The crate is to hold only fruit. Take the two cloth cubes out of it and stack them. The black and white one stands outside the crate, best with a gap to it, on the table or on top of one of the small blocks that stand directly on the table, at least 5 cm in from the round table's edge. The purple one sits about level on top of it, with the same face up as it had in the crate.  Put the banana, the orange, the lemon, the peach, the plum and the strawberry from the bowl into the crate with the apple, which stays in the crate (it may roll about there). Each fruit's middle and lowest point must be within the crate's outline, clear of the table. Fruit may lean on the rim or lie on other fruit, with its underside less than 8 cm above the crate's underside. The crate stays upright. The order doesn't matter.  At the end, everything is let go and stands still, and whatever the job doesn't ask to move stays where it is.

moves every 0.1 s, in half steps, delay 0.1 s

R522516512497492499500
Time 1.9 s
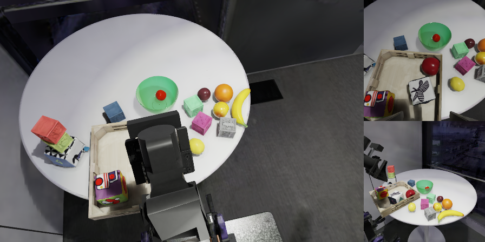C561 R483634300480569570597502526074

R544534524496484498500
R536534520495484496500
R530560521488478496500
R529584527482474495500
R540602534481474496500
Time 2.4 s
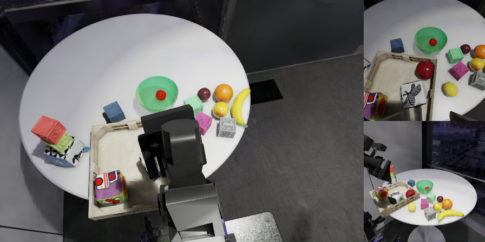C561 R491635306477567571595500531074

R526588519482478495500
R522586517483476496500
R526584522486474497500
R538598530483474496500
R527588516482480497500
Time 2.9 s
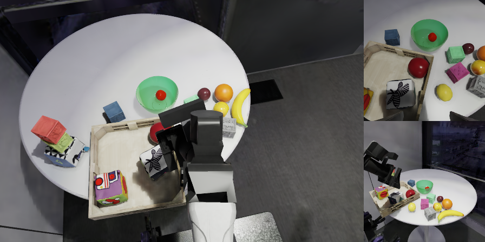C561 R499646313471571564591499542074

R522586517485478498500
R526584522487476499500
R534592528486476497500
R527580521487480499500
R520560520492480498500
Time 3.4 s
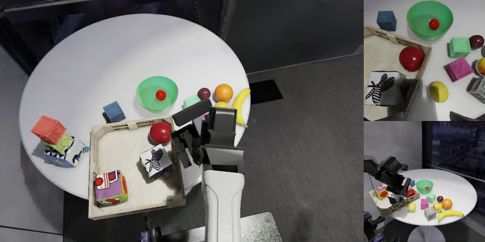C561 R505660318466577555585501552074

R517544520496482500500
R516542521496484500500
R515544516494488502500
R512542511493490500500
R511536510496492500500
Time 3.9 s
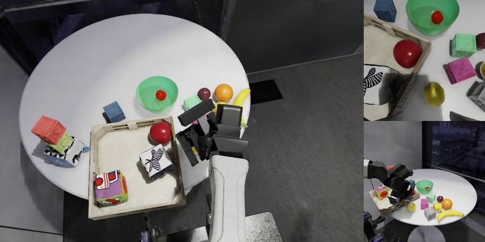C561 R507666321462577551581501559074

R510534508496492500500
R513532509494494502500
R511534510494494502500
R511534507494494502500
R507530503494496502500
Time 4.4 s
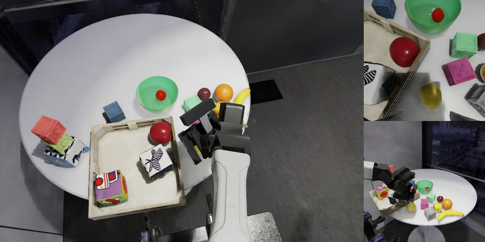C561 R509668323461577550578500562074

R506526501494496502500
R504522500494498502500
R504522500494498502500
R503524498492500503500
R503524498492500503500
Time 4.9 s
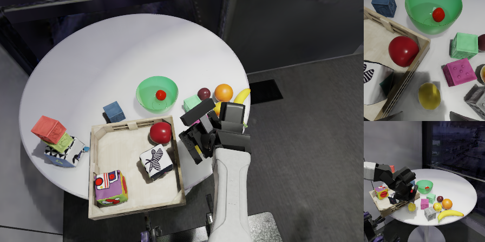C561 R509669324460577549578500563074

R502520496492500503500
R502512496
hold
hold
hold
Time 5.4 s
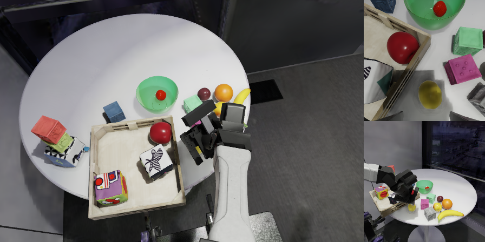C561 R510671324459579547578502563074

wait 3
R499518510
R499534522
R494548528
R487548525
R483540518
R482538509
